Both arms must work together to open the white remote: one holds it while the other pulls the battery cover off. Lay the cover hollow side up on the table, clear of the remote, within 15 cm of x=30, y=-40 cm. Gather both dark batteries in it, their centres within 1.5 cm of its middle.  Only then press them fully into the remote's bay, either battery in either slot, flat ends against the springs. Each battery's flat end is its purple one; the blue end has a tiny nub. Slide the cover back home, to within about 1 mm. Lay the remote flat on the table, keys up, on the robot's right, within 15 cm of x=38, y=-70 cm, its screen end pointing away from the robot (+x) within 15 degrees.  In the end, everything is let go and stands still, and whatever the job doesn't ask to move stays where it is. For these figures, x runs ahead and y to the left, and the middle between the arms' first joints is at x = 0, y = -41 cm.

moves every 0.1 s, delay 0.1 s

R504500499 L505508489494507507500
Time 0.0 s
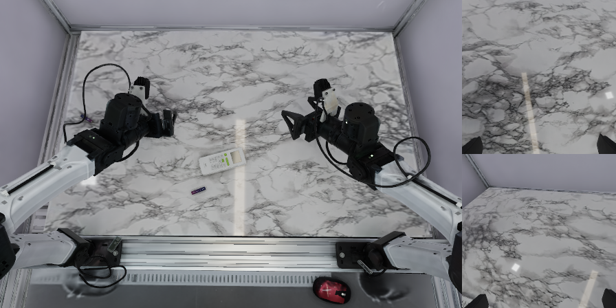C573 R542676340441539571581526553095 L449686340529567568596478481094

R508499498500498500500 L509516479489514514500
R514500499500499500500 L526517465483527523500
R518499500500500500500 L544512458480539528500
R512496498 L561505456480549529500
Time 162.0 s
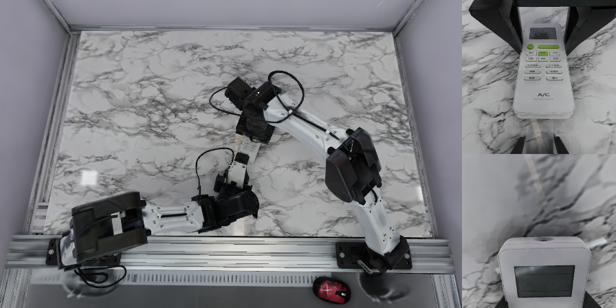C573 R517714333501600504594500465054 L507714309529550582594500467021

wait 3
R500500500 L499497498
R501499499 L497495496499500501500
R501494499 L496490491
R501488499499500499490 L497485486
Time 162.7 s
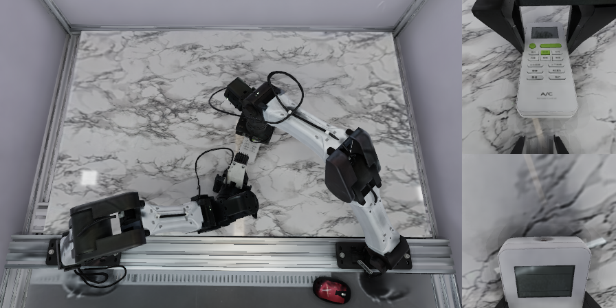C573 R517714332502600503594500465054 L505714308528551581594501467021

R504478499499498499490 L498476486500500498509
R506468499499496500490 L499468488501500497509
R517461505501491502490 L500461494502499496520
R525454514504487504490 L500459498502499496514
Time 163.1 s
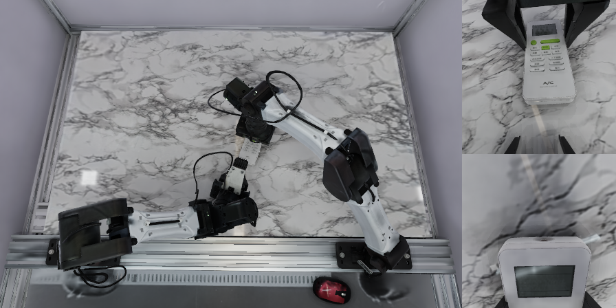C573 R518713330505600499594495467054 L504710303528553580594503465031

R535453522507486506490 L501466500502498497516
R544450527508486507490 L503472501502498497508
R544450528510488507490 L506476502503498497505
R541454530511487508490 L509478503503498495500
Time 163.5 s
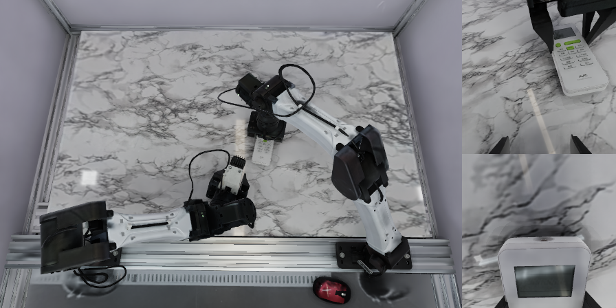C573 R528710331506600495598493479054 L502704302527554579594504465049

R540461527511486507490 L511476504504498493500
R539466525510487507490 L512476505504498492500
R540470527510488507490 L513476505504498492500
R542471529511488507490 L513477506504498492500
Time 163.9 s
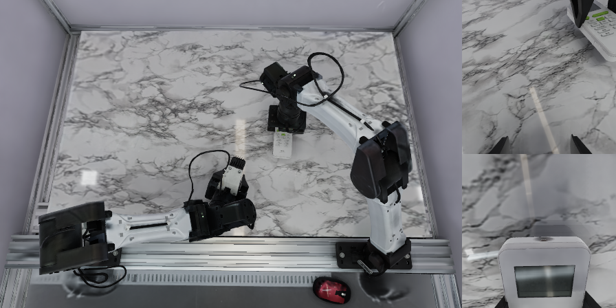C573 R540707334505600494599494490054 L501704301526555579594505465049

R541472528512489507490 L513477506504498492500
R538475527512491506490 L512479505504499493500
R533477526512493506490 L508485504503499494500
R527478525512495506490 L505491502502499496500
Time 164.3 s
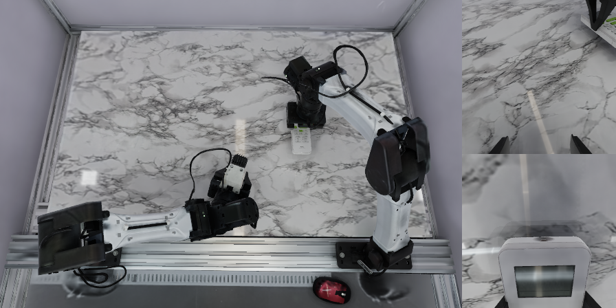C573 R553708338505600493600495498054 L504699302528552580594502466049

R520482522512497505490 L503496501
R514483520512499505490
R508482519513500505490
R505481518513501505490 L500502500
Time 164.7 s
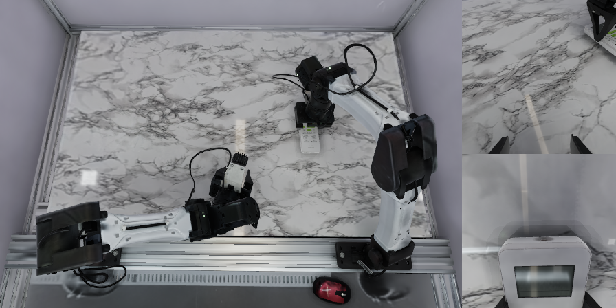C573 R559712339504600492600496501054 L505697303529550582594500467049

R504481518512502505490 L500503500
R505483517511502504490 L499503500
R505485517511502504490 L499503500
R506486514509502503490 L499503500
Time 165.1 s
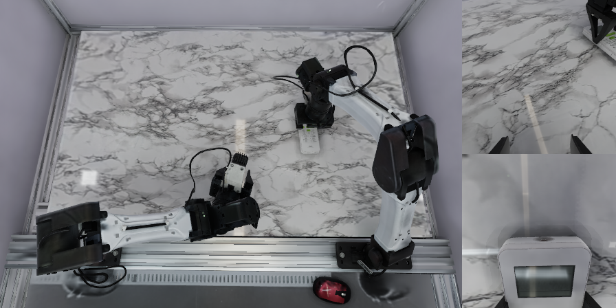C573 R559713340503600495600497502054 L505697303529550582594500467049

R507488512508502503490 L499503500
R507488512508502503490 L499503500
R507488512508502503490 L499503500
R507487512508502503490 L499503500
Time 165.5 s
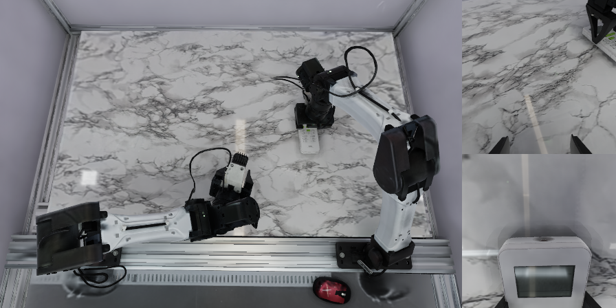C573 R559713340503600496600497502054 L505697303529550582594500467049

R507487512507502503490 L499503500
R507487512507502502490 L499503500
R506487512507502502490 L499503500
R504487510506501501490 L499503500
